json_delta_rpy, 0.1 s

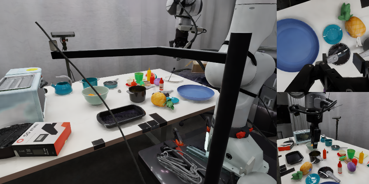R 480 -157 282, -10 12 -99, 28 96 8, 55. Camera -338 570 485, 82 -44 -38, -48 -88 0

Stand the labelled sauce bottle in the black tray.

{"arm": {"position": {"x": 11.4, "y": -0.4, "z": -9.0}, "rotation": {"roll": -0.5, "pitch": -0.3, "yaw": 0.1}}}
